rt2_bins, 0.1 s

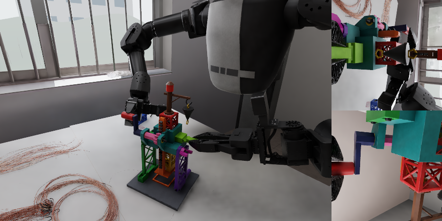R 469 -69 238, 59 77 23, -25 -9 96, 21. L 337 88 176, 36 -90 -25, -93 -37 0, 18. Camera 712 435 479, -57 -73 -38, -79 61 1

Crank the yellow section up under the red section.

0 127 129 128 128 128 128 239 126 134 128 128 128 128 248
